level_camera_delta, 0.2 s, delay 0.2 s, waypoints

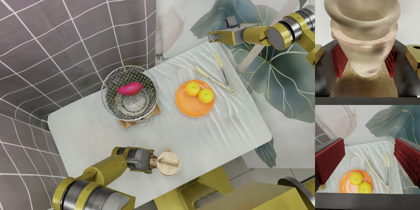R 225 823 478, -17 84 52, 95 0 31, 62. L -22 1182 22, 33 94 -4, 9 1 100, 35. Camera 1246, 0 97 24, 100 0 0

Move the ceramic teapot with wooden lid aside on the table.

R500498501501500500502 L501512498500500499465
